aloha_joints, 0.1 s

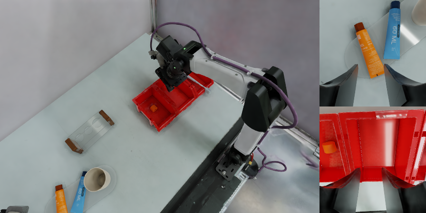R joints -3 105 87 -53 0 2, 388 -324 113, 34 -2 -94, -9 -100 -1, 37. L joints 17 93 65 -40 42 56, 352 324 111, 47 -55 -69, -74 -67 3, 45. Camera 153 -18 764, 29 -28 -91, -72 -70 -1
[0.299, 1.623, 1.135, -0.703, 0.727, 0.978, 0.52, -0.059, 1.834, 1.521, -0.919, 0.000, 0.042, 0.43]

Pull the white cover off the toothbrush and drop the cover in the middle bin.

[0.300, 1.618, 1.147, -0.715, 0.743, 0.981, 0.53, -0.176, 1.769, 1.484, -0.898, -0.048, -0.098, 0.42]
